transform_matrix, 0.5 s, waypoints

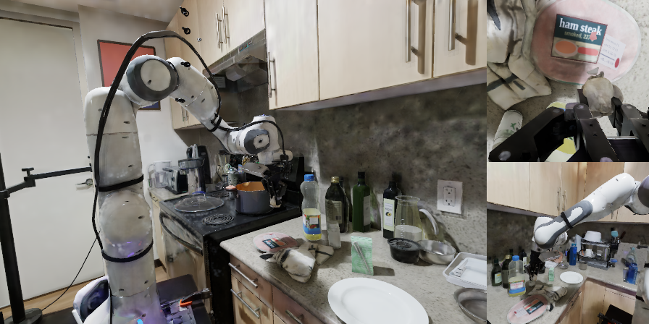R 542 153 141, 16 8 -98, -11 99 6, 24. Camera 32 -665 411, 41 90 -11, 90 -42 -6
matrix: -0.981 -0.106 0.160 0.542 -0.094 0.992 0.078 0.153 -0.168 0.062 -0.984 0.141; gripper: 0.024

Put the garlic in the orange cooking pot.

matrix: -0.954 -0.255 0.156 0.593 -0.240 0.965 0.109 0.353 -0.178 0.066 -0.982 0.197; gripper: 0.000
